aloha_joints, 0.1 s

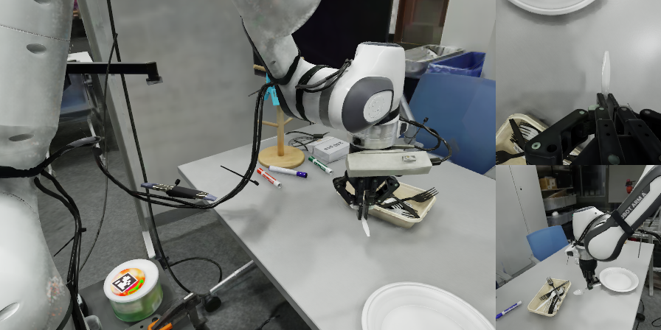R joints 4 24 0 -117 -3 141 -48, 592 44 116, -1 -3 -100, -82 58 -1, 8. Camera 100 -328 572, 44 75 -49, 85 -53 -6
[0.073, 0.421, 0.008, -2.050, -0.056, 2.464, -0.830, 0.09]

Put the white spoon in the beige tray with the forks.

[0.134, 0.691, 0.013, -1.618, -0.162, 2.243, -0.907, 0.00]
